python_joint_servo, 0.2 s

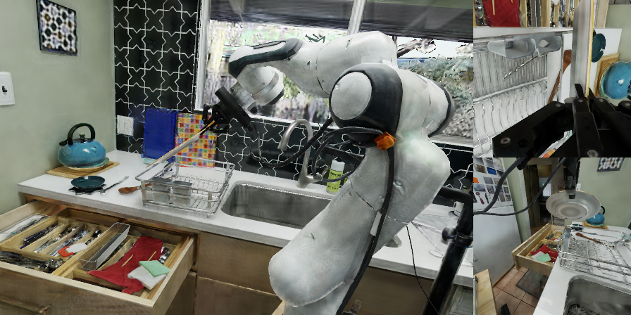R joints -13 -24 -13 -123 35 123 19, 525 -147 333, 59 31 -75, 63 40 67, 4. Camera -115 481 504, 58 -77 -27, -77 -63 11
arm.servo_j([-0.233, -0.413, -0.226, -2.146, 0.604, 2.142, 0.326])
arm.gripper.move(0.004)

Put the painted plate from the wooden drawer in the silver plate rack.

arm.servo_j([-0.260, -0.311, -0.378, -2.003, 0.631, 1.982, 0.209])
arm.gripper.move(0.000)
